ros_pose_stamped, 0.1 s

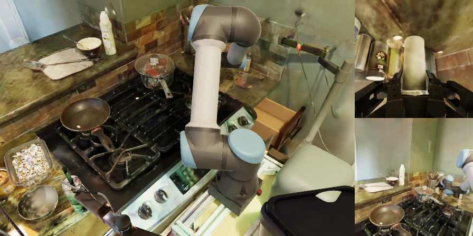R 552 646 311, 52 62 -58, -76 65 1, 36. Camera -534 -210 1052, 52 50 -69, 69 -72 0
pose: {position: {x: 0.5520, y: 0.6460, z: 0.3109}, orientation: {x: -0.372, y: 0.808, z: 0.194, w: 0.413}}
gripper: {position: 0.0359}

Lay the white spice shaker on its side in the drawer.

pose: {position: {x: 0.5432, y: 0.6341, z: 0.3267}, orientation: {x: -0.355, y: 0.814, z: 0.182, w: 0.422}}
gripper: {position: 0.0231}
